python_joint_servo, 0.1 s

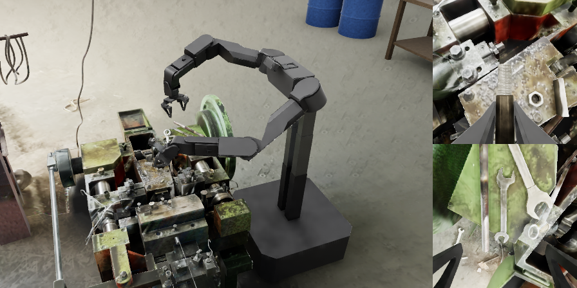R joints -98 38 115 -68 -1 74 -22, 504 -285 124, -8 15 -99, 86 52 0, 100. L joints 59 -6 -45 43 41 -8 -50, 688 56 60, 55 -34 -76, -51 -86 1, 21. Camera 871 1506 1155, -26 -78 -56, -95 32 0
right.servo_j([-1.711, 0.667, 2.006, -1.180, -0.025, 1.287, -0.382])
right.gripper.move(0.100)
left.servo_j([1.025, -0.096, -0.793, 0.746, 0.710, -0.145, -0.871])
left.gripper.move(0.021)

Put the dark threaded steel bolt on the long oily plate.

left.servo_j([1.041, -0.034, -0.820, 0.603, 0.696, -0.178, -0.813])
left.gripper.move(0.000)
